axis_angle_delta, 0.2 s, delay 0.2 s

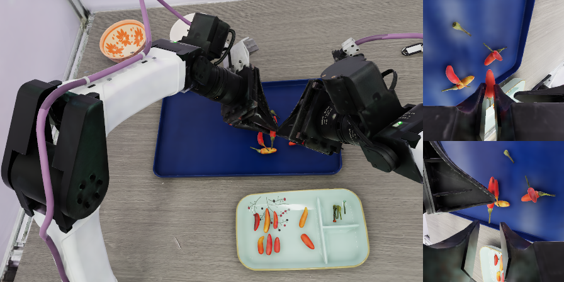R 327 19 94, 53 55 -65, -1 -76 -65, 27. L 363 58 61, 9 -64 -76, 2 -76 65, 10. Camera 0 0 704, 44 22 -87, 10 -97 -20

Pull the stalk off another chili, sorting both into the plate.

right rotation: 0.76 0.16 -0.63 0.1; gripper: 2.8
left position: 0.3 0.0 0.2; rotation: 0.27 -0.96 0.09 0.4; gripper: 0.8
